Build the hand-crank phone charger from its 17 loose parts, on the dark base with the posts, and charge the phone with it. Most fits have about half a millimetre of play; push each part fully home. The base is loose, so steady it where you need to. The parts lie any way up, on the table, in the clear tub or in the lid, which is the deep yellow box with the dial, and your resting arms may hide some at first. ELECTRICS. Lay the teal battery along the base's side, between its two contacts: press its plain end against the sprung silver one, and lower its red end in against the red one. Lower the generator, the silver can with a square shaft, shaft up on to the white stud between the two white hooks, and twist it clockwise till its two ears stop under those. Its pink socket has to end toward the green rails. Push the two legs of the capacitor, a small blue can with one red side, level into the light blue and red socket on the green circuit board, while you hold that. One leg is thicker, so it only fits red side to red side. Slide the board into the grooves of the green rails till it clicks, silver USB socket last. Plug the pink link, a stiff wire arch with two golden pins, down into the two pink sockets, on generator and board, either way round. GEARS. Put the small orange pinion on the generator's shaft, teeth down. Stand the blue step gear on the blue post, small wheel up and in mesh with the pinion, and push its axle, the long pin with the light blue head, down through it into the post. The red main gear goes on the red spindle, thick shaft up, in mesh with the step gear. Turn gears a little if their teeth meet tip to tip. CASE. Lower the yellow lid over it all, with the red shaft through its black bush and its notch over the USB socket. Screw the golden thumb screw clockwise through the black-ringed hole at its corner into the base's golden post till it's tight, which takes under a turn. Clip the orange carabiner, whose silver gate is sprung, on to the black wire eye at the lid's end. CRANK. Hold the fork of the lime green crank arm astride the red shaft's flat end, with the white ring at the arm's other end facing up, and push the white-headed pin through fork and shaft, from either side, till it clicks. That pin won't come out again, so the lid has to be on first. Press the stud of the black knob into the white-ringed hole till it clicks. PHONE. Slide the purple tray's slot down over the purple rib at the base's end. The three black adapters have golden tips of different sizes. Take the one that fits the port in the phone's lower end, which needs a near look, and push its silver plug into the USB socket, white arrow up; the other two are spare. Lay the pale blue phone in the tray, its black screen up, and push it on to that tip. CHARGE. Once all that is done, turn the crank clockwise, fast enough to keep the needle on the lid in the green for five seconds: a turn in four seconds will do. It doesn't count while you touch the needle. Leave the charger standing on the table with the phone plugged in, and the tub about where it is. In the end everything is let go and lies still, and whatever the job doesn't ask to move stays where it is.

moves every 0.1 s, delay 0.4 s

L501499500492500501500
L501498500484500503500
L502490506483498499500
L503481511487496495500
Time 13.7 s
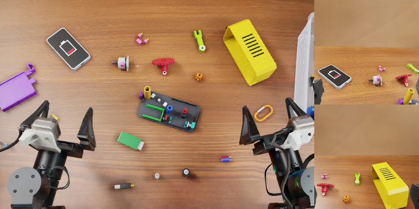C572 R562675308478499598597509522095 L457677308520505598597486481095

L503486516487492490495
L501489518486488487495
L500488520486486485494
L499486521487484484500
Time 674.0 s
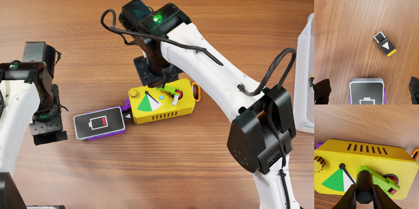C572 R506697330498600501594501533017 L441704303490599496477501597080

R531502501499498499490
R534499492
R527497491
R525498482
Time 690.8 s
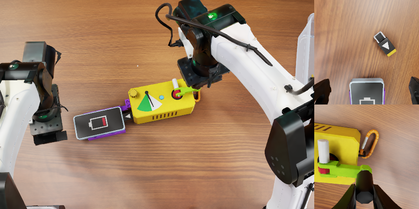C572 R530697328500600499594501534017 L441704303490599496477501597080

hold
hold
hold
hold
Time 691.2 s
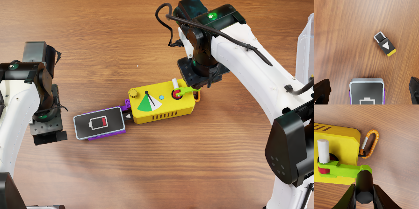C572 R530697328500600499594501534017 L441704303490599496477501597080

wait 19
R500501500500500503490
R501502500499500506490
R501503499498499508490
R502504499497498508490
R501502499498498506514
R500501499499498503508
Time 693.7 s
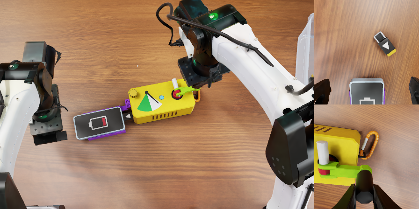C572 R530697328498600499594502534017 L441704303490599496477501597080

R500500499500498501506
R498502498
R498505497
R498505497
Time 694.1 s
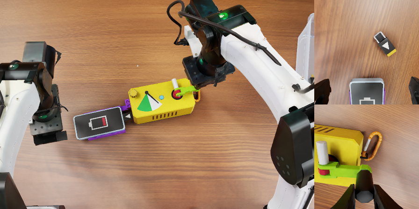C572 R531698329491600498594509533023 L441704303490599496477501597080

R498504498
R497503499499499500520
R498503499499499500520
R498503499499500500510
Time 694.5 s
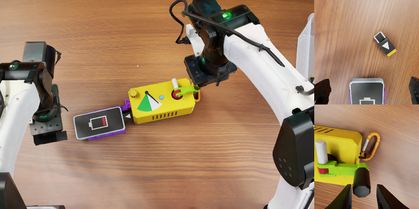C572 R531697329490600499594509533025 L441704303490599496477501597080

R499503499
R499503499
R499503500
R499503500
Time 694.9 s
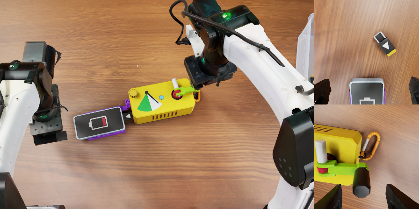C572 R531697329491600499594509534045 L441704303490599496477501597080

R500503500
R500492502
R499482504500500501500
R504475505502500500500
R509472506504500500500
R523479499502500498500
R535482497503500497500
R534483496504499497500
R535484492504498496500
